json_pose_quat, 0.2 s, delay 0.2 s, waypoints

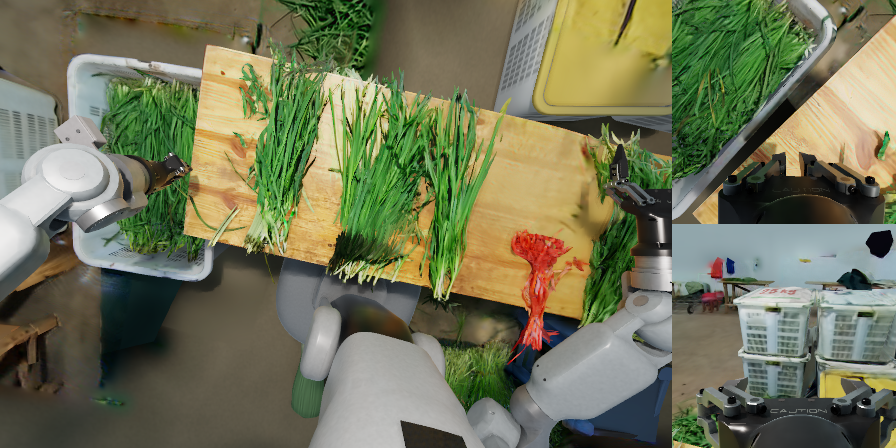R 541 -318 206, 92 28 -26, 29 -96 2, 101. L 246 498 67, 4 4 -100, 76 -64 0, 16. Camera 345 174 723, -18 -4 -98, 29 -96 -1
{"right": {"position": [0.541, -0.318, 0.206], "rotation": [0.084, -0.784, -0.122, -0.602], "gripper": 0.101}, "left": {"position": [0.246, 0.498, 0.067], "rotation": [0.011, -0.906, -0.422, -0.028], "gripper": 0.016}}

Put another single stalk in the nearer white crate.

{"left": {"position": [0.257, 0.448, 0.071], "rotation": [0.007, -0.908, -0.418, -0.029], "gripper": 0.017}}
